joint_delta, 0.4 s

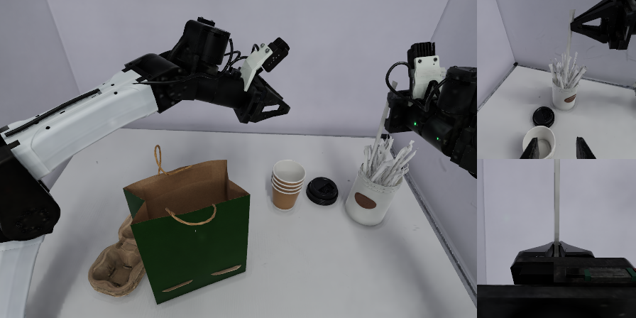R joints 21 67 65 -8 18 -3, 390 -297 382, 98 6 -19, -9 99 -11, 4. L joints -44 119 128 -32 28 11, 367 -68 372, 26 -90 -36, -96 -28 0, 31. Camera -149 14 676, 75 -1 -66, 2 -100 3

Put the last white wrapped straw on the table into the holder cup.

R513501471524531510499 L500500500500500500501
